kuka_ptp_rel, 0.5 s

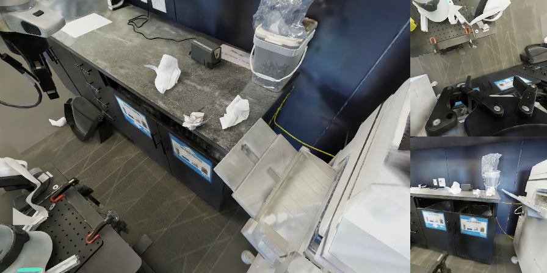R joints 4 -29 10 -135 14 100 24, 348 141 279, -15 13 -98, 26 96 9, 89. Camera 290 -459 636, 46 39 -80, 65 -76 0

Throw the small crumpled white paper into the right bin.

PTP_REL {A1 -5.54, A2 13.06, A3 -2.02, A4 6.10, A5 -5.76, A6 8.19, A7 2.53}
